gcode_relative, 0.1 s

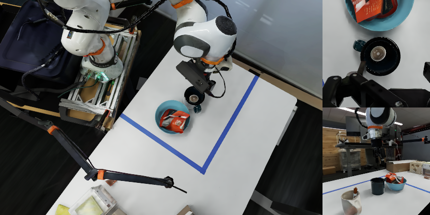R 440 -56 212, -8 -12 -99, -81 58 0, 88. Camera 376 -425 997, -7 29 -96, 97 23 0

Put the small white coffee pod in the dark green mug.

G91 G1 X0.0 Y0.0 Z0.0 A0.0 B0.0 C0.0 S88.3
